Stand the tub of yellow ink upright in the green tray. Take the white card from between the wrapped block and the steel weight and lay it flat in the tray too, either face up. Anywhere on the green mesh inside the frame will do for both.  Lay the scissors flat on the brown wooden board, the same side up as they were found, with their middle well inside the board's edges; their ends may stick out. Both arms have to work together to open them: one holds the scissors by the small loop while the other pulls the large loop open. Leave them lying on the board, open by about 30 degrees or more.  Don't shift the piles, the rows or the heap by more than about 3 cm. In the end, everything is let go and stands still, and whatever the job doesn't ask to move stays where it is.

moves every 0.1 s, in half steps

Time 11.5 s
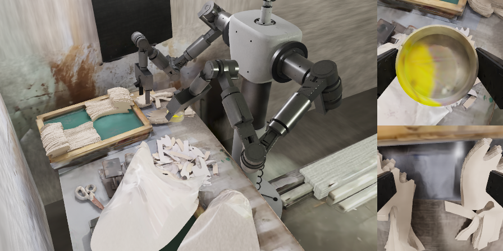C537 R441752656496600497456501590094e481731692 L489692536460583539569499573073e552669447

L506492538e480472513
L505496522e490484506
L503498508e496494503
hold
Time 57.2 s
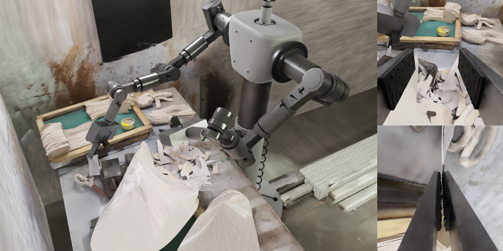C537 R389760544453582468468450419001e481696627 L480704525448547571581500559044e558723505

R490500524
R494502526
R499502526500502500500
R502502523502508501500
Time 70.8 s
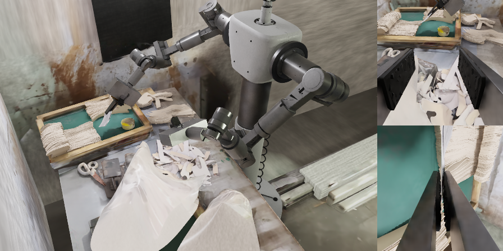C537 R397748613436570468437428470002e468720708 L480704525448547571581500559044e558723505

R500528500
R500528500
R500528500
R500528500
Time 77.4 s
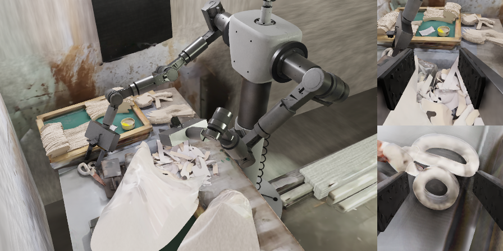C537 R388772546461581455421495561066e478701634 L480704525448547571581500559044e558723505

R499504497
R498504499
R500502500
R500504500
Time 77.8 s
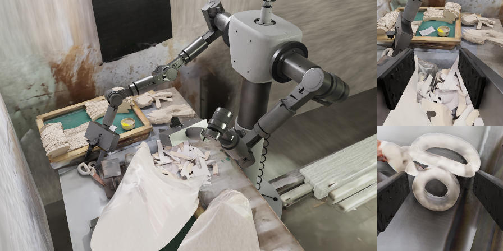C537 R388772546461581455420495560066e478700634 L480704525448547571581500559044e558723505

R500506500
R500504500
R500504500
R500506500
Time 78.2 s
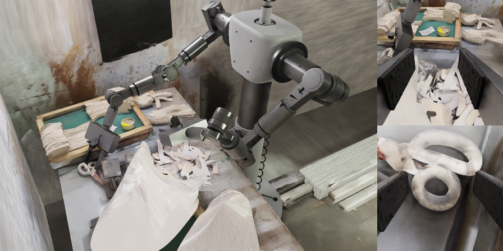C537 R388774546461581455420495560066e478700634 L480704525448547571581500559044e558723505

R500506500
R500504500
R500504500
R500504500
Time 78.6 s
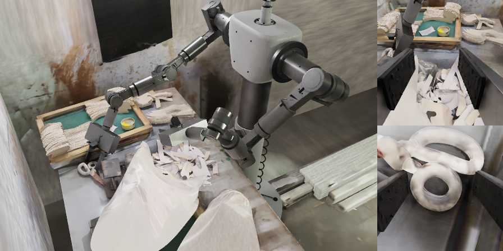C537 R388774546461581455420495560066e477700634 L480704525448547571581500559044e558723505

R500504500
R500506500
R500506500
hold
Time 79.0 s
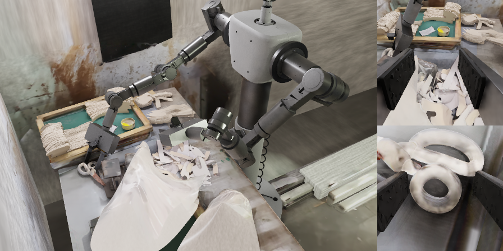C537 R388774546461580455421496561066e477699634 L480704525448547571581500559044e558723505

R500500500
hold
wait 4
R500500500500500500460
R500500500500500500460
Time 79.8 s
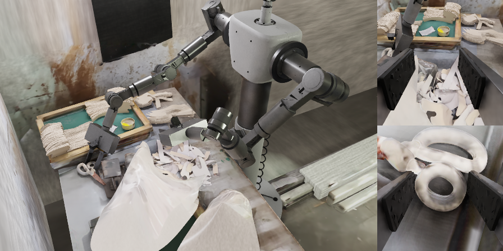C537 R388775546461580454420496560052e477699634 L480704525448547571581500559044e558723505

R499498502500500500460
R500500500500500500460
R500500500500500500460
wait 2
R500486500
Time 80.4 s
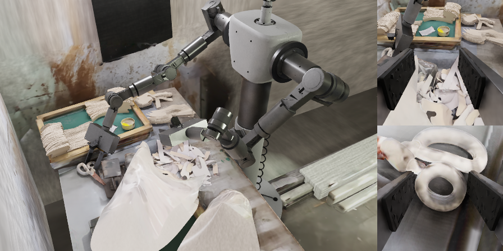C537 R388774546462580455420496560052e477700634 L480704525448547571581500559044e558723505

R500472500
R500466500500506500490
R499462497500512500490
R501448498500514500490
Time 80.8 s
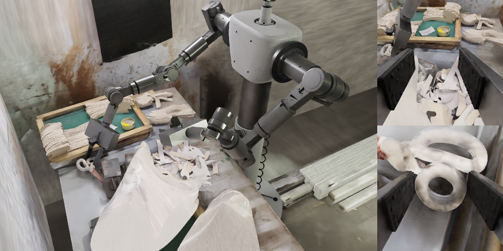C537 R388768547459581458424495565052e479700632 L480704525448547571581500559044e558723505

R500432500500514500490
R500416500499506502490
R502406501
R505408518
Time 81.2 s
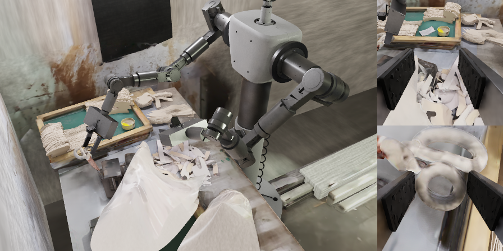C537 R388749548457581460427495568052e482700630 L480704525448547571581500559044e558723505

R510414534
R513422546
R514426553e492518521
R516426554e484514523
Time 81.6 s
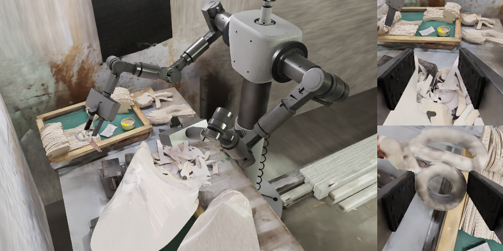C537 R391732558457581460427495568052e482702631 L480704525448547571581500559044e558723505

R514426558
R508458533
R502492505
hold
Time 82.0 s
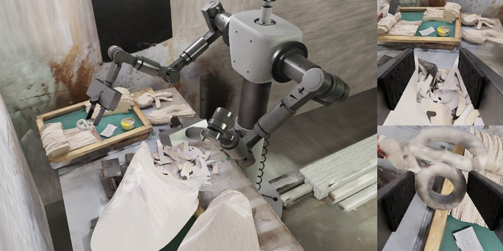C537 R392725564457581460427495568052e481703633 L480704525448547571581500559044e558723505

hold
hold
R504502500499498497490e499500502
R517514506501490494490e496506509
R531526513500480491490e491516522
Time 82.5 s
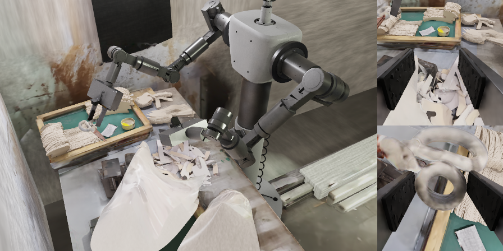C537 R395727565462582457423497564052e480704634 L480704525448547571581500559044e558723505

R545534522500470487490e489522532
R559536531498460486490e487524540
R569530536494452486490e485530548
R579526543491446487490e485532555
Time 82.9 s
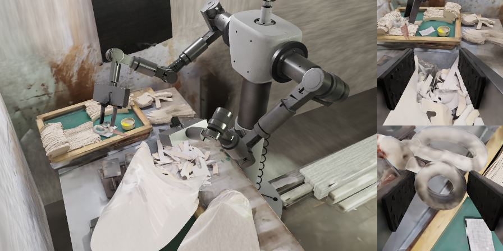C537 R409734571487584447406507534052e477709644 L480704525448547571581500559044e558723505

R582514551485442490490e486532560
R584504561481440493490e487532563
R584494565479442498490e490530562
R581486570477444502490e495528562
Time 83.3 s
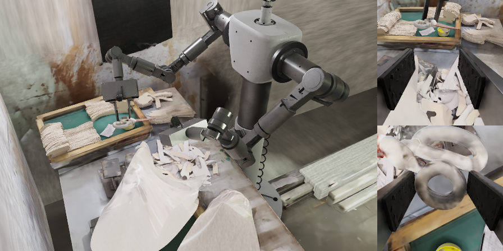C537 R428734583517575435401511487052e475716656 L480704525448547571581500559044e558723505

R573484573478448505490e494524559
R563482568477454507490e497520552
R553484561480462506490e499516544
R539486548485472504490e500512533
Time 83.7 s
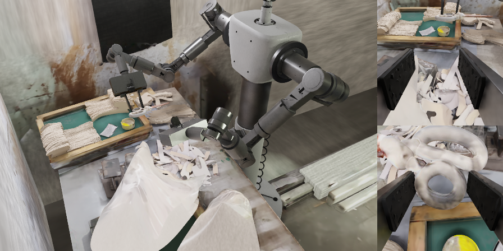C537 R441730597536565433411502455052e474720666 L480704525448547571581500559044e558723505

R522492528492484503490e500506518
R506498510e501504507
hold
hold
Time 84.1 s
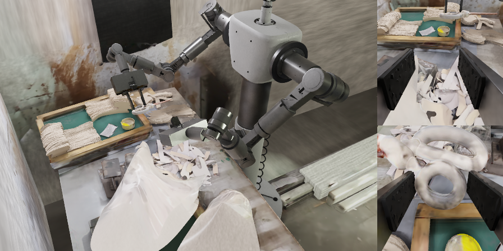C537 R443729599538564433413500451052e474721668 L480704525448547571581500559044e558723505

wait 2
L496496509503500499500e498498499
L483488532510504494500e495494493
L470480561520510487500e488488483
L464474589526512479500e486484478
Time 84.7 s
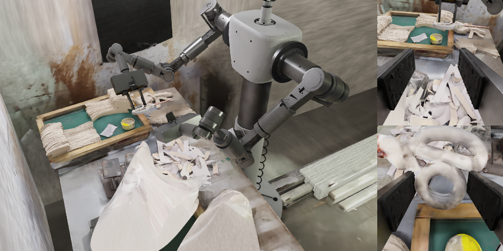C537 R443729599538564433413500451052e474721668 L475701535455542578583487555044e557722503

L462472611532512471500e482480473
L465478623537512460500e481478471
L468490627540508446500e478472467
L466504621538504436500e476470466
